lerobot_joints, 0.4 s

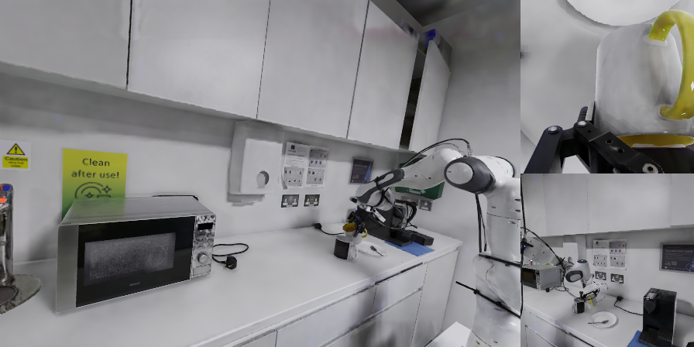R joints 35 7 -47 -124 26 144 -94, 608 -102 113, 31 8 -95, -86 45 -25, 84. Camera -119 965 501, 86 -50 -10, -49 -86 12
{"j1.pos": 34.7, "j2.pos": 7.4, "j3.pos": -46.8, "j4.pos": -124.3, "j5.pos": 25.6, "j6.pos": 144.0, "j7.pos": -93.6, "grip.pos": 95}

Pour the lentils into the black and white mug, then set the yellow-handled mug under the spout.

{"j1.pos": 35.3, "j2.pos": 7.1, "j3.pos": -47.1, "j4.pos": -123.5, "j5.pos": 22.8, "j6.pos": 145.5, "j7.pos": -91.1, "grip.pos": 50}
